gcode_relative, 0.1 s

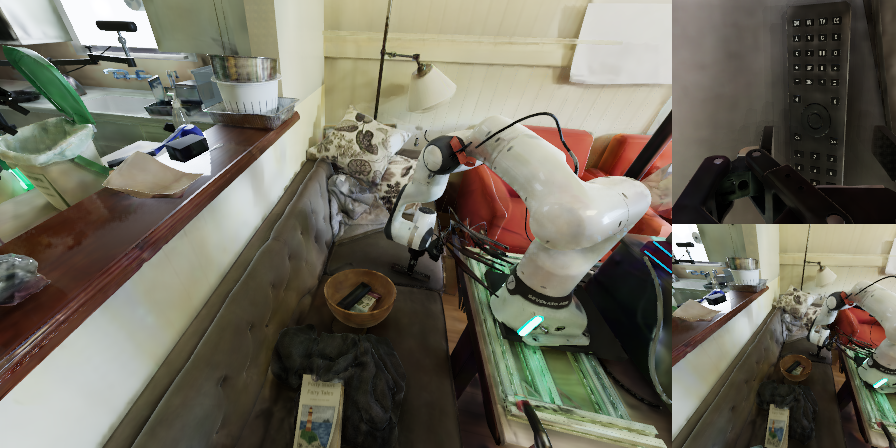R 216 -410 31, -1 0 -100, 25 97 0, 72. Camera 397 518 980, 16 -77 -62, -98 -21 1

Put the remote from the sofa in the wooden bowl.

G91 G1 X0.2 Y0.3 Z-2.8 A0.0 B0.0 C0.0 S72.4
